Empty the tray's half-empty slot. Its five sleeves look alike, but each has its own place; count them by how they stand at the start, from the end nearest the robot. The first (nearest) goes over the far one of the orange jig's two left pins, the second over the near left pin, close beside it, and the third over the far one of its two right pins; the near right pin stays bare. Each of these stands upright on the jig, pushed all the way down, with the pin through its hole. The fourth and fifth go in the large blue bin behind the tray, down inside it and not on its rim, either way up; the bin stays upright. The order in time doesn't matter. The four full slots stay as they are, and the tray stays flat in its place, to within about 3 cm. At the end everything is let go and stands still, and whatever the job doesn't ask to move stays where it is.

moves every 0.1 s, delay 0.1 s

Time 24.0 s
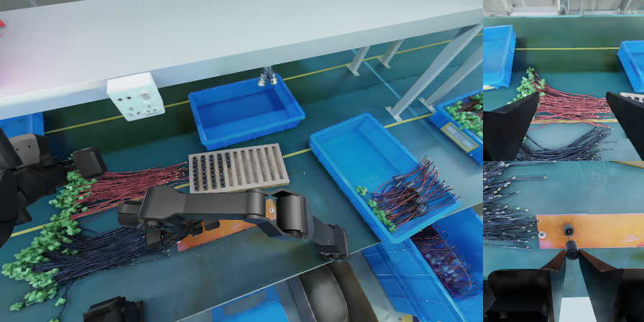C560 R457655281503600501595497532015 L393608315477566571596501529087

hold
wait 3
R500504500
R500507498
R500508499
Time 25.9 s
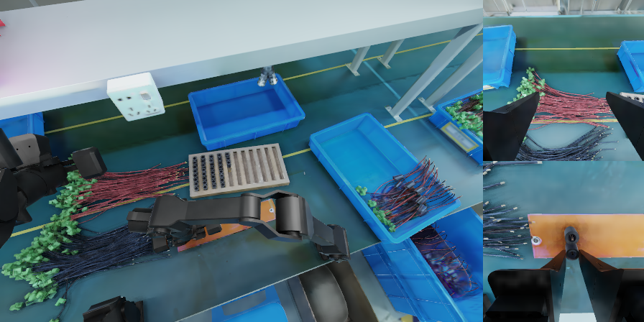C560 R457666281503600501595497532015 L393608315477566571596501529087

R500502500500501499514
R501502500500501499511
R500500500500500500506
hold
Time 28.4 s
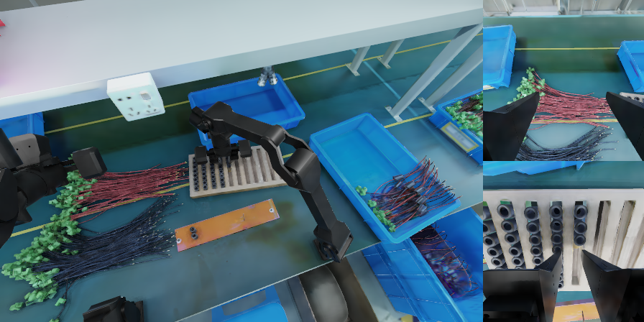C560 R481664346503600499599497516025 L393608315477566571596501529087

R502501502
hold
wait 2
R500504500
R500507500
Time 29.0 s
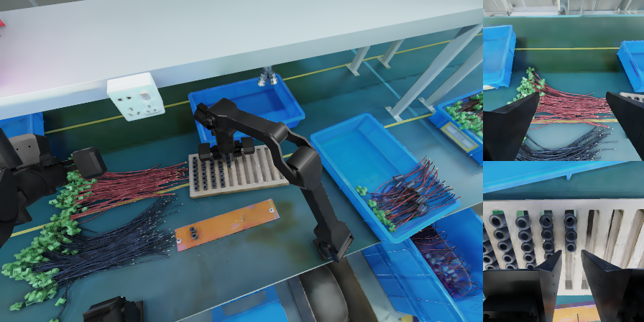C560 R482664348503600499599497516025 L393608315477566571596501529087

R500509500
R500508500
R500507500
R500506500
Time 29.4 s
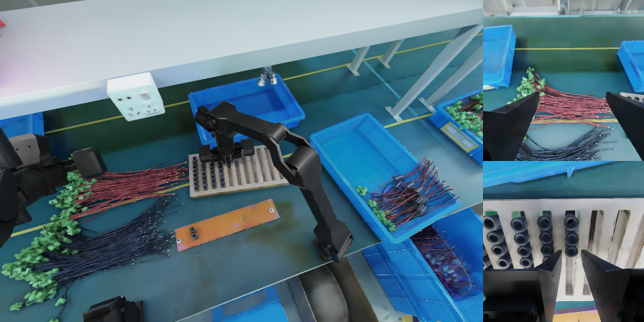C560 R482667348503600499599497516025 L393608315477566571596501529087

R500505499
R500503499
R500502500500500500486
R500501500500500500486
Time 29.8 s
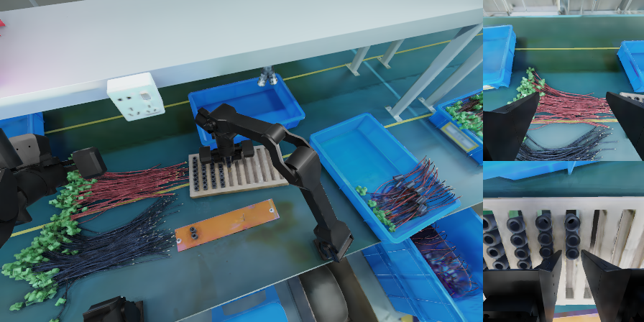C560 R482669347503600499599497516020 L393608315477566571596501529087

hold
hold
R501494500
R501488500
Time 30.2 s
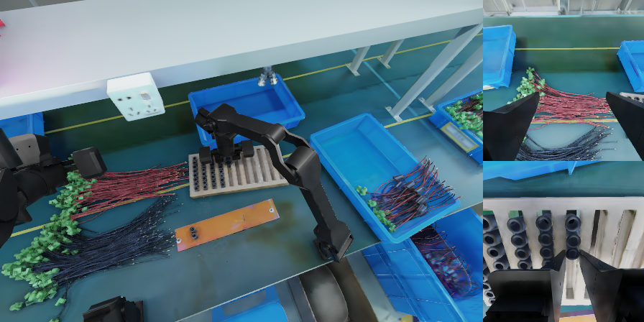C560 R482669348503600499599497516015 L393608315477566571596501529087

R500485500500500500507
R499484500
R499484500
R499484500
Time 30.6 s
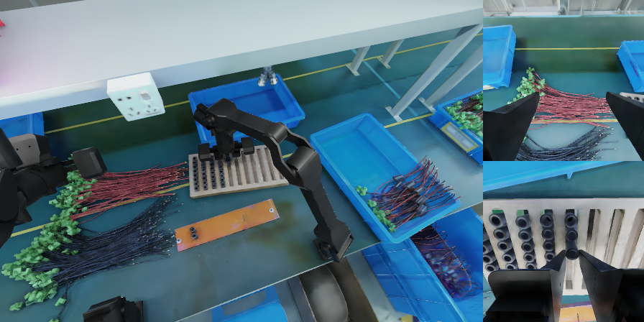C560 R482663347503600498599497516015 L393608315477566571596501529087

R500486500
R500492500
R500497500
hold
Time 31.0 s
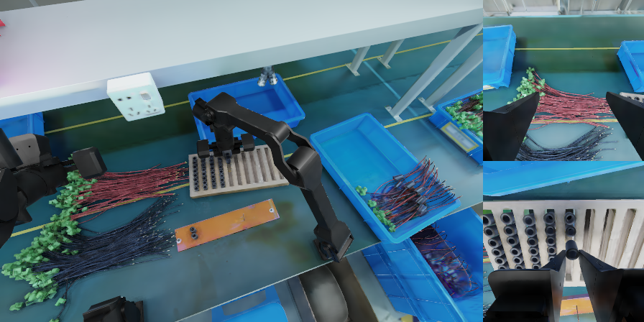C560 R482659348503600498599497516015 L393608315477566571596501529087

hold
R500499496
R499496485500499501500
R500492469500497500500
R502490454500496500500
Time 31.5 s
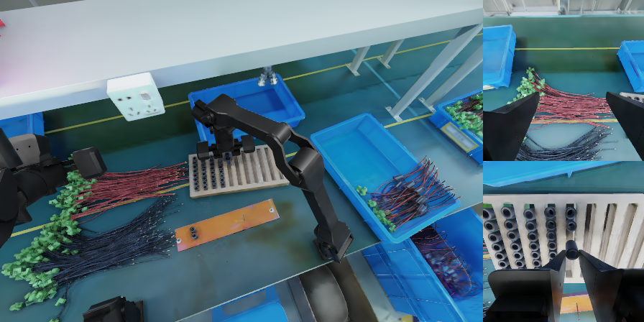C560 R482658344503600499598497517015 L393608315477566571596501529087

R506490444500495500500
R512492439500495500500
R518495438500494500500
R524499441500494500500
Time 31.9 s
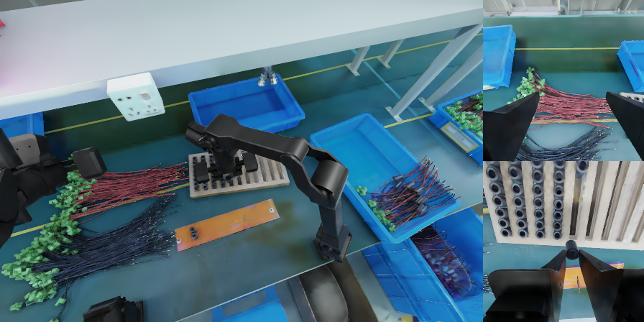C560 R484654321503600499597497524015 L393608315477566571596501529087

R526502447500495500500
R526504456500496500500
R522504468500497500500
R514503481
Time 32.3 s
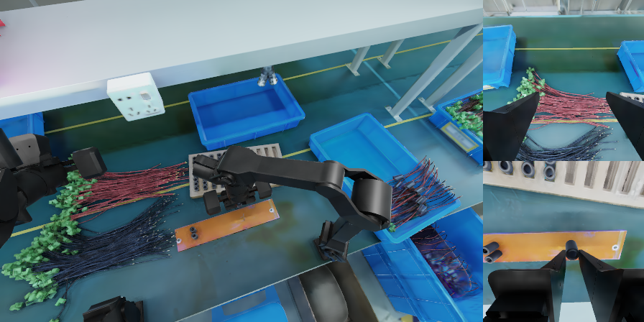C560 R493654301503600500595498531015 L393608315477566571596501529087

R506501493
R501500499
hold
hold
